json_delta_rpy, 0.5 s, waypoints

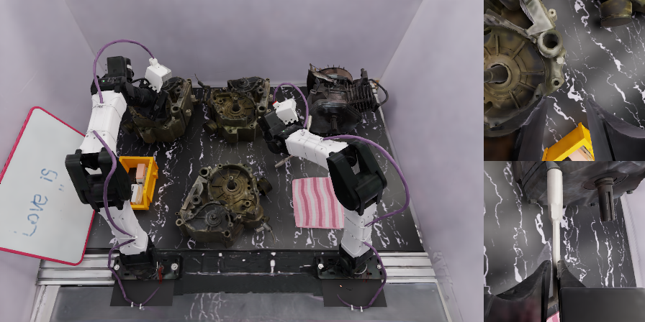R 417 -200 104, 68 -57 -46, -19 -75 63, 8. L 453 288 200, 52 -42 -74, -63 -77 0, 40. Camera -183 18 949, 51 0 -86, 0 -100 0

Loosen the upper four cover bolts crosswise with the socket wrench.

{"right": {"position": {"x": -4.7, "y": -9.1, "z": -3.1}, "rotation": {"roll": 1.9, "pitch": -0.1, "yaw": 4.5}, "grip": 0.00}, "left": {"position": {"x": -0.1, "y": -0.2, "z": -0.2}, "rotation": {"roll": 0.0, "pitch": 0.0, "yaw": -0.1}}}
